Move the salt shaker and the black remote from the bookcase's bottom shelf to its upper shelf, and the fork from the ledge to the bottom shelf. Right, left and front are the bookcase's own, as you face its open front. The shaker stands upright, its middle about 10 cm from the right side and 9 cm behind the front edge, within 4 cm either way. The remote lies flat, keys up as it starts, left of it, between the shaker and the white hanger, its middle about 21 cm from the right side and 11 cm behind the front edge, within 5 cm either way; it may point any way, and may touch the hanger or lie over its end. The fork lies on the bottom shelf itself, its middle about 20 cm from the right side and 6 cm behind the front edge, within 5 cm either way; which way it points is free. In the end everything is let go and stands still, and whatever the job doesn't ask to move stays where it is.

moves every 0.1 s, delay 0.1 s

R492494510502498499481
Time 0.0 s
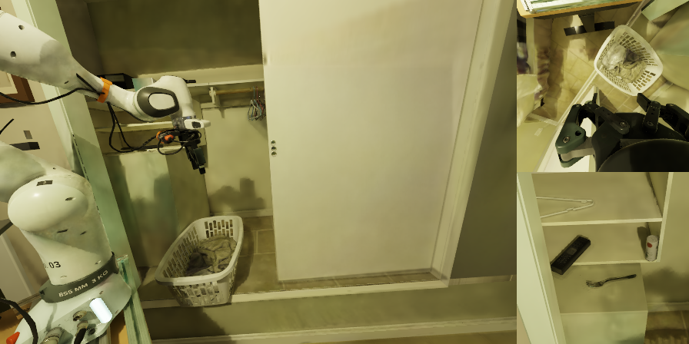C513 R436538412507599515440492580087e354456313

R485488519503497498481
R477481529505495496483
R472475535506495495493
R470472538507495495500
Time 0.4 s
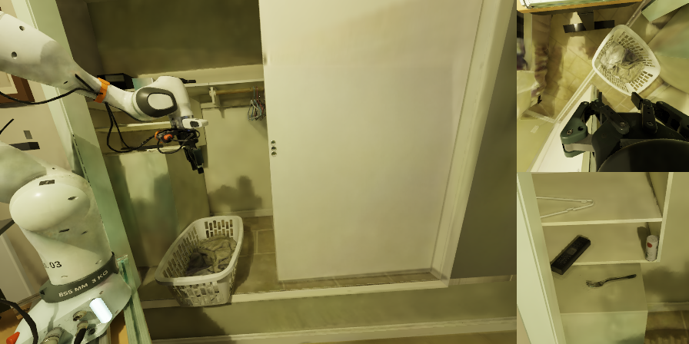C513 R433536416508598516437492577068e354456312

R478477528506497497500
R479477528506497497500
R478477529507497497500
R474474535507496497500
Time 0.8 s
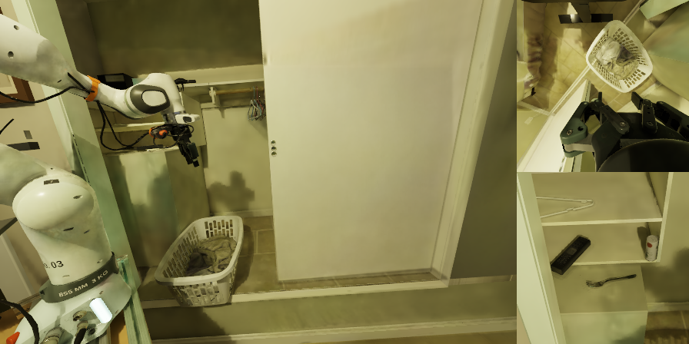C513 R426531425511597521432492573068e354457310

R479479527506498498500
R478478528506498498500
R477477530506497497500
R474475535507496497500
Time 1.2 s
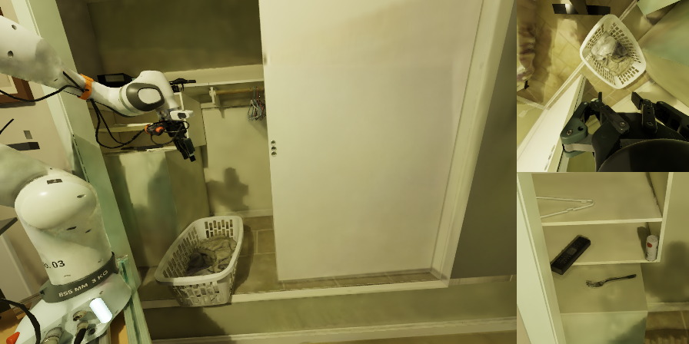C513 R419525433514595527428491569068e354457310

R479480528506497498500
R478480530506497498500
R477479533506497498500
R473476538506496498500
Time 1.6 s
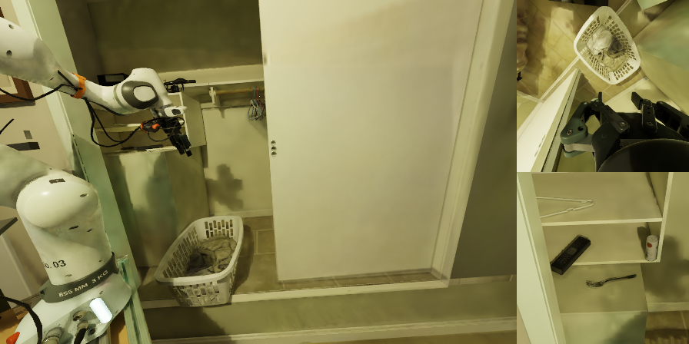C513 R412519441517593533424491565068e354457310

R479481531505497499500
R478481532505497499500
R478480534505496499500
R473477539506495498500
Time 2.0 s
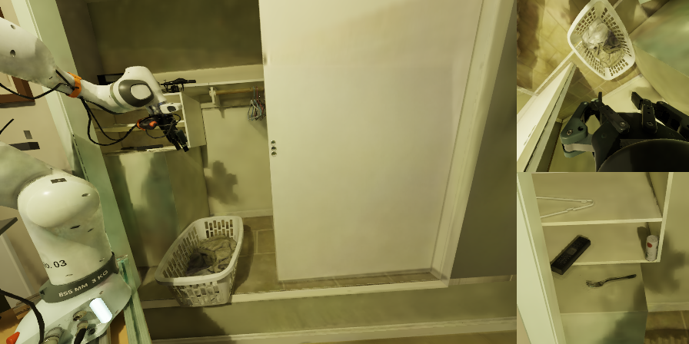C513 R407515447518591537422491561068e355456311

R478481531505497499500
R477480532505497499500
R477479534505496498500
R474476539506495498500
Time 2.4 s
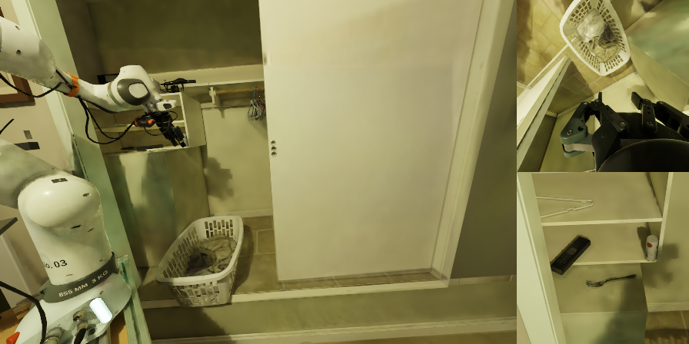C513 R400510456519589542418490557068e355455313

R479481531505497499500
R479481532505497498500
R478479534505496497500
R475476538505495496500
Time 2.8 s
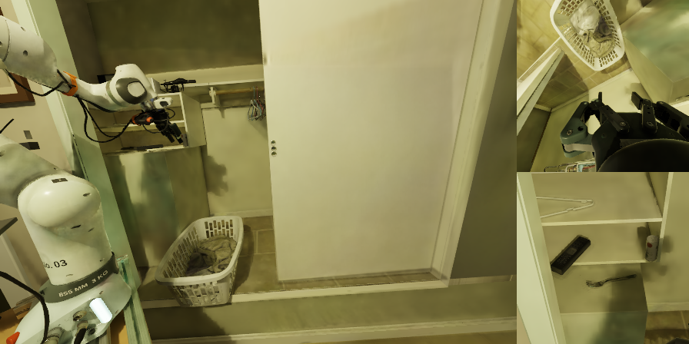C513 R392504465519586548415489552068e356454317

R482481530504497497500
R482480532504497497500
R482478534505497496500
R478475539506496495500
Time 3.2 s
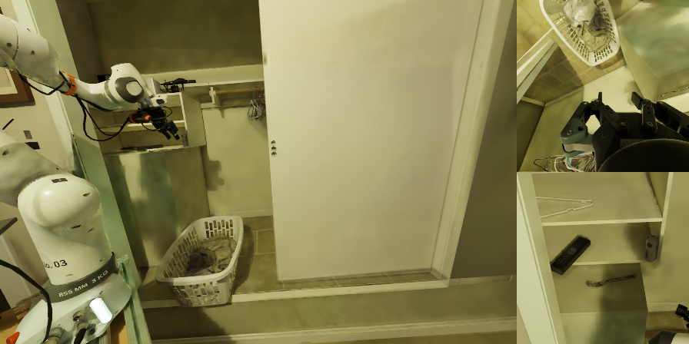C513 R386500471518583552412490547068e357453320

R484480531504497496500
R484480532504497497500
R484478535505497496500
R480474540506496496500
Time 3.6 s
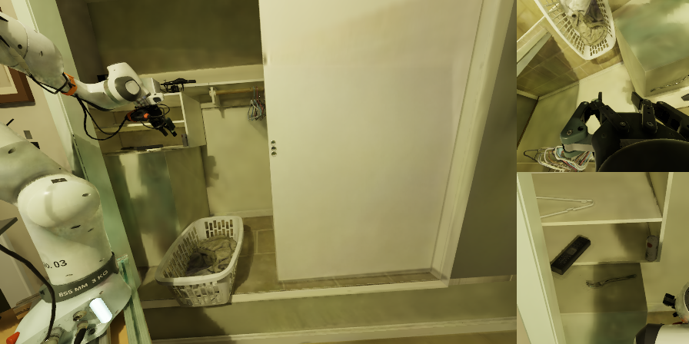C513 R379494480519580557410491542068e358451325

R485480532505498497500
R484479533505497497500
R483477535505497496500
R479474540506496495500
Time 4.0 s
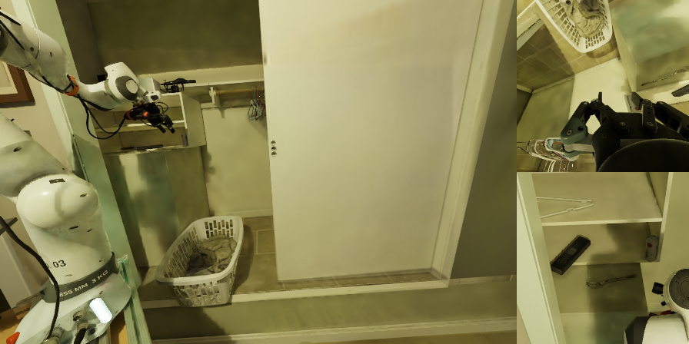C513 R372489488519577561408493537068e360450330

R484479532504497497500
R483478534505497497500
R482476536505496497500
R478473540506496496500
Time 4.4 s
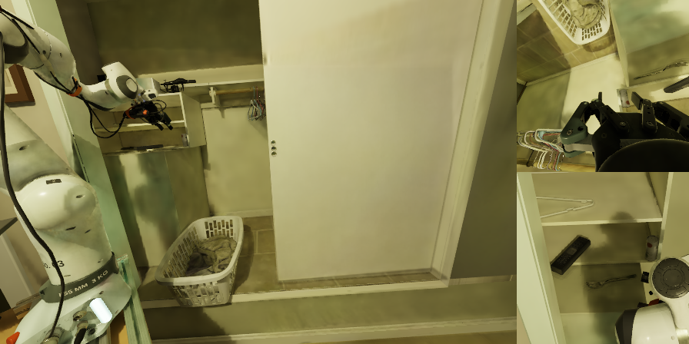C513 R367485495519574565406495533068e361450335

R483479532505497498500
R482478534505496498500
R482476535506496498500
R480474537506496497500
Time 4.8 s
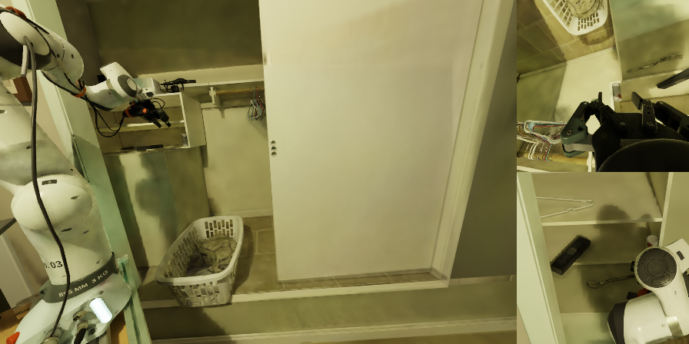C513 R360479504519570569404498528068e364449343

R482477532505496499500
R485479529505497499500
R489481526504497500500
R490483523504498500500
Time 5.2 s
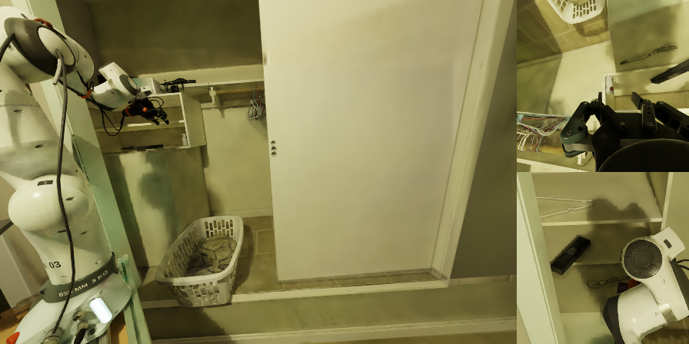C513 R355475511518567572403499524068e368449349

R492485520503498500500
R494486516
R496487514
R497488511501500500500
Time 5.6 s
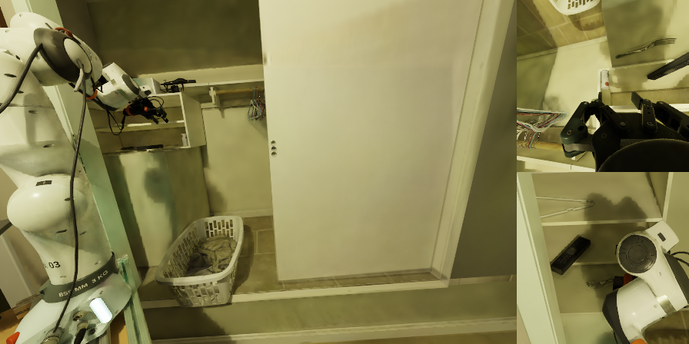C513 R351472516516564575402499521068e372450355

R497489510
R498490509501500499500
R498491508
R500493506
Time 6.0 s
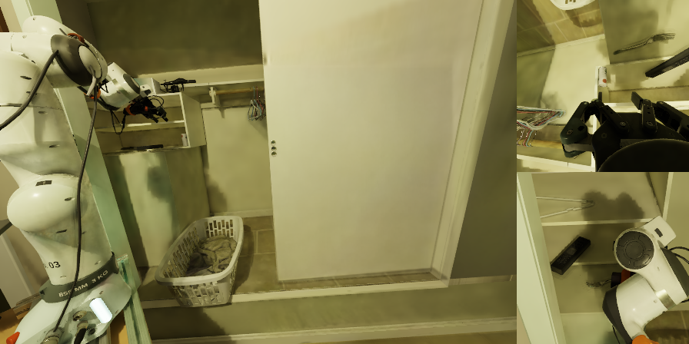C513 R350470518515563576402500520068e374450357

R501494504
R502495502
R502495501
R501495500
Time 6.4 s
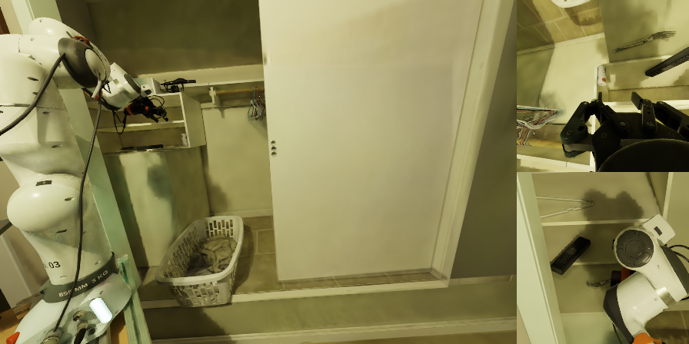C513 R349470519515563576402500519068e375451359

R501495500
R501495500
R501497501
hold
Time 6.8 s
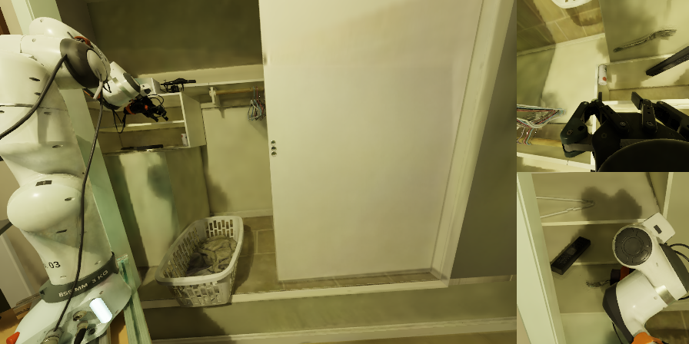C513 R350469519516563576402500521068e376451359

hold
hold
hold
hold
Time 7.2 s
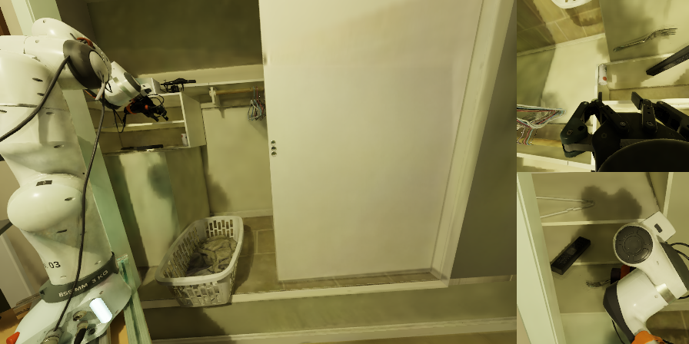C513 R350469519516563576402500521068e376451360

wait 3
R501504503501503499500
R501507507502506499500
R501515514504510498500
R500520520505513498500
